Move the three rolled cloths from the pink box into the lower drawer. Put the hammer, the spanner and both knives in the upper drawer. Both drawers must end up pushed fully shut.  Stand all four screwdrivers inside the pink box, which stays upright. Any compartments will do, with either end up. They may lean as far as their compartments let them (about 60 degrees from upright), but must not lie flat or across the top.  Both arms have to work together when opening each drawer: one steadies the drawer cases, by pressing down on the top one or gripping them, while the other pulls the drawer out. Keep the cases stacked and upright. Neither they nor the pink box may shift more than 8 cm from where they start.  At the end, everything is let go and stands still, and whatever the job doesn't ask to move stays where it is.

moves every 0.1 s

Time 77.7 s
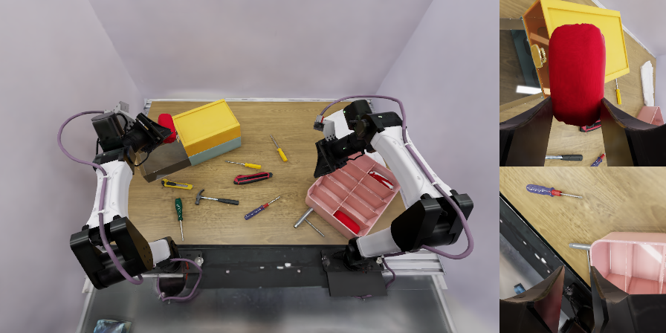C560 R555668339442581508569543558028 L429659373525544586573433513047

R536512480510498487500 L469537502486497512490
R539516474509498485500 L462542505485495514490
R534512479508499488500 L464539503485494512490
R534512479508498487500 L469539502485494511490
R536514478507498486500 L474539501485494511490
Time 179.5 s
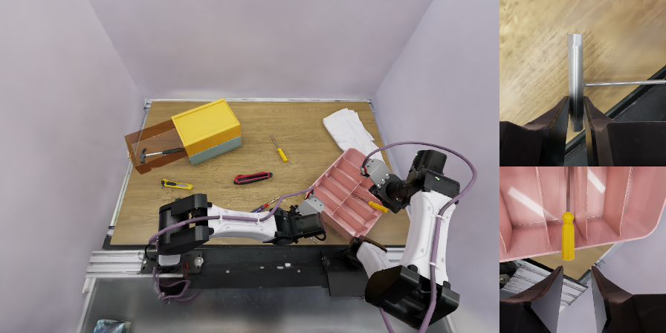C560 R611678319502593537567471568031 L539705305537581546573505432014

L509465500501500493490
L509466500502501492490
L510466500502501492490
L510468501502501492490
L509473501502500493490
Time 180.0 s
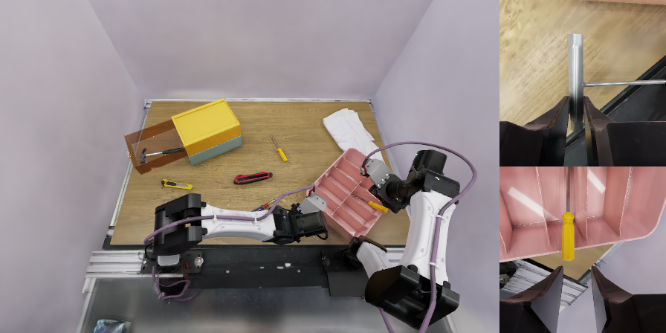C560 R611678319502593537567471568031 L541698305541579546573502432014

L504485501501500496490
hold
L497506501
L497507501
L498507501
L498507501
L498506500
L498506501
L498506501
L498506500
L498506500
R488498504500502504500 L485500503500498503490
R476494508501504508500 L471494506500496504490
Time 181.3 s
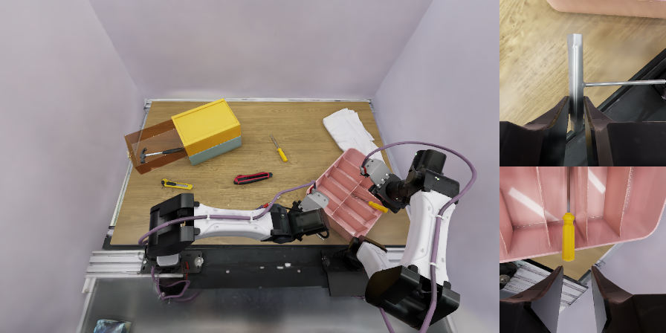C560 R610678320501593538567471569031 L541696305542577547573501432014

R475494508501505509500 L470492506499496504490
R470491510500505510500 L465482510500497501490
R465491512500505511500 L465473518500496497490
R457489516500503512500 L458473523501496497490
R469492510500504510500 L469478517
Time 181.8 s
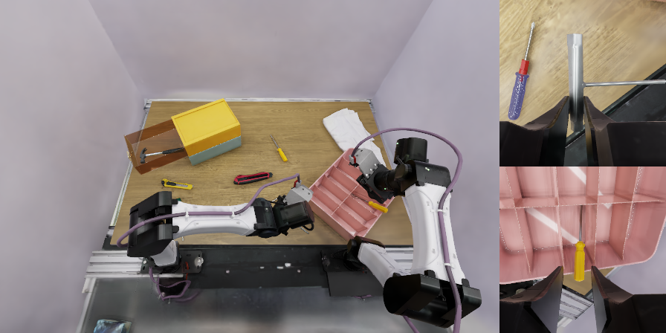C560 R598674326492592539568477570031 L528692310538578550577503437014

R471492511501504510500 L471483515
R469491514502503510500 L471486514500501500490
R461487521504500511500 L463487517
R466489521504500510500 L469485514
R467489522504501510500 L470484513499502498490
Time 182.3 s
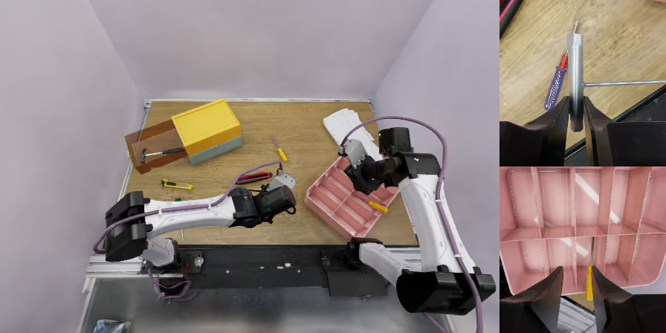C560 R587671332483590540569482570031 L516687318535577553580505440014

R465488524505501510500 L470486512498502498490
R459486527506499510500 L465488514
R466488524506500509500 L470489511498502499490
R466489524506500510500 L472487511498503499490
R465489526507500510500 L471488510498504499490
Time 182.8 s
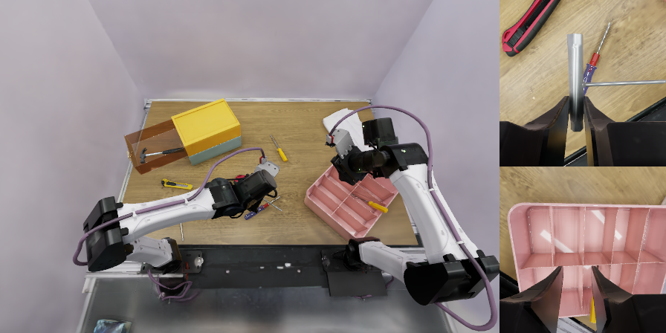C560 R574668339474587542568485572031 L505683325534577554582504443014

R458487529508498511500 L467488513498503499490
R464488526507498510500 L471490510498503499490
R464488527507498511513 L473489509499504499490
R463488528507498511513 L473489509499504498490
R456487530508497512509 L468489512498503498490
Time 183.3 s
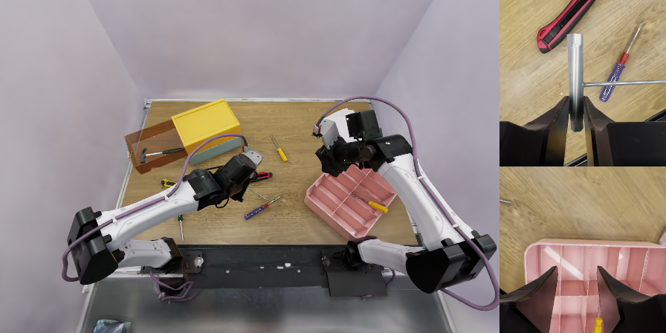C560 R562666347464582545565487575043 L492679332532577555584504446014

R462488526507498510500 L474489509499503498490
R462488527508498511500 L476489509499504498490
R461487529508498511500 L477489509499505498490
R456487531508497512500 L472486514499504497490
R461488528507498511500 L477485511500504496490
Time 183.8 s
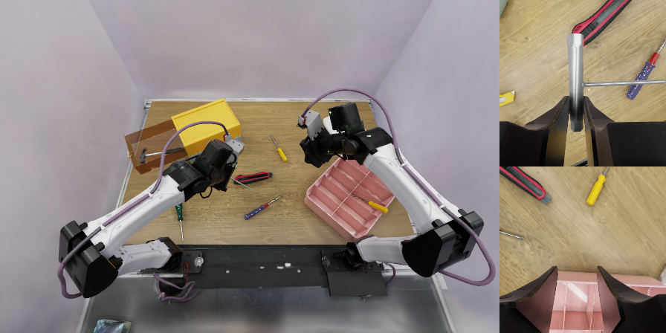C560 R548665356455576547563489577043 L479677339528578556587505450014

R461488528507498511500 L479482512501504496490
R460487528508498512500 L480479514502505495490
R455486531508496513500 L475476519502504495490
R463488526507497511500 L483475516503504494490
R462487526507497511500 L483474516504504494490
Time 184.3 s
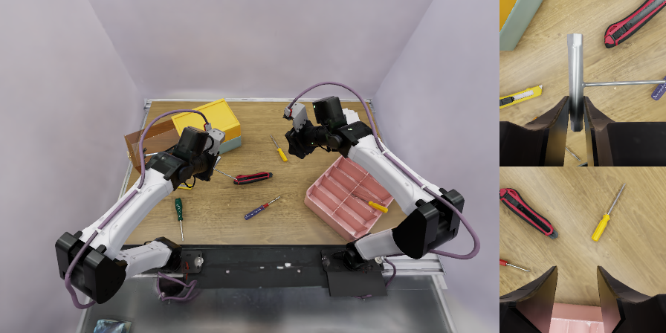C560 R536665365447569549561492579043 L467674346525578557589504455014

R461487527507497512500 L483477517504505495490
R455486530508496513500 L474477522503503495490
R463487524507497511500 L482479518503504496490
R463488524507497511500 L484481519503504496490
R461486524507497512500 L483484518502505496490
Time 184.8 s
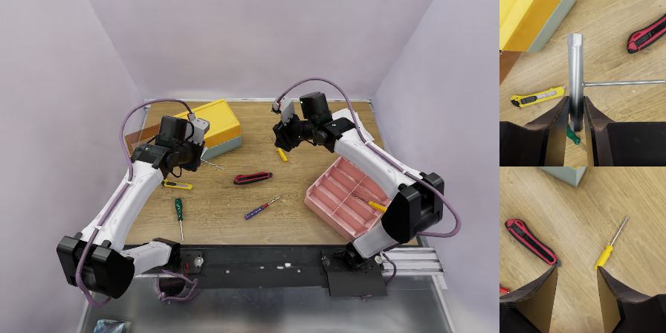C560 R524665373439562549559493581043 L455670352523578558591504459014

R456484529507496513500 L475482523502503496490
R463486524506497511500 L480483520503503496490
R463487523506497511500 L482484520503504496490
R462486523506497511500 L481485520503504496490
R456485527506496512500 L473484525503502496490
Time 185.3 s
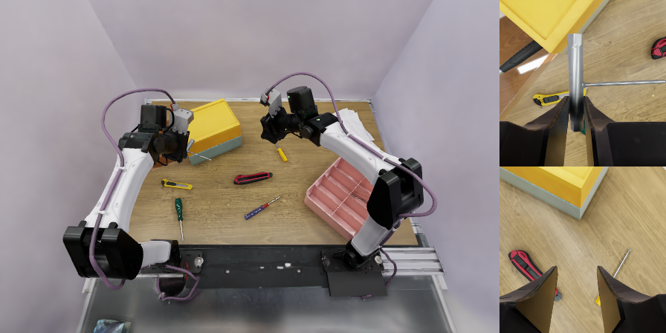C560 R514665380433555549557495582043 L444669359521578559593503463014

R463486522505496510500 L480485522504503496490
R463488521505496511500 L481487521504504496490
R462487520505496511500 L480487522503504496490
R456485524506496512500 L473487526503502496490
R463486519505496510500 L479488522503503497490
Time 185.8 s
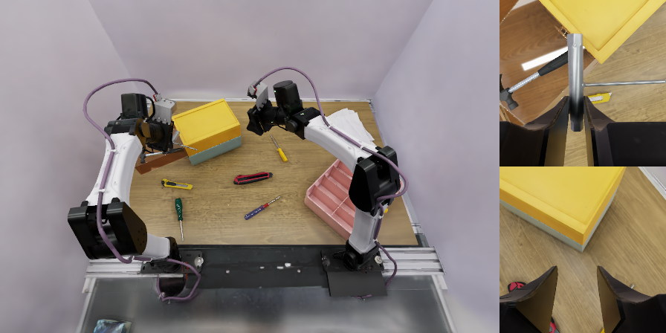C560 R499664390426547548553497585043 L429668368516579559595503470014

R463487519505496511500 L480491521503503497490
R463486520505496511500 L480491521503503496490
R457484525506496513500 L472491527503501496490
R463487519505496511500 L477491522503502496490
R464488516505496511500 L478494522503502497490
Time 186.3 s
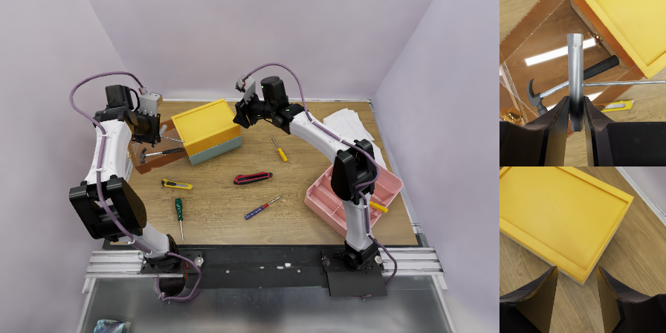C560 R488664398421539547550499586043 L418669376513580558597503474014

R464487517505496511500 L479496522503502496490
R463483520507496512500 L477496525503501496490
R468489517508496512500 L478501525503500497490
R475497512508497511500 L483505522503500497490
R484509507506497508500 L492506517505502498490
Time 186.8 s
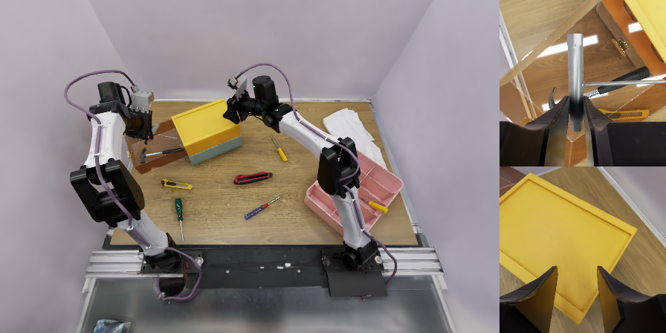C560 R478665405416528546547498588043 L408675382511582556598502479014

R489518504504498506500 L495504517508503499490
R493526500502498504500 L497510517510503499490
R495531498 L499521513509503499490
R496524498 L500518510507503498490
R496521498499500501500 L500514510507503498490
